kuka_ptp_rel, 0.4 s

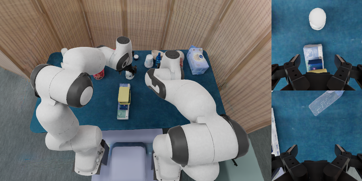R joints 1 -22 10 -154 5 133 -41, 382 -180 211, 0 0 -100, 5 -100 0, 85. L joints 9 7 -29 -131 4 138 -65, 496 62 171, 2 -2 -100, -6 -100 2, 77. Camera -154 -42 1141, 48 3 -88, 8 -100 1

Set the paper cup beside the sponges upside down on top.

L: PTP_REL {A1 -3.00, A2 10.47, A3 3.63, A4 10.69, A5 4.61, A6 -0.80, A7 0.12}
L: GRIP(76.6)
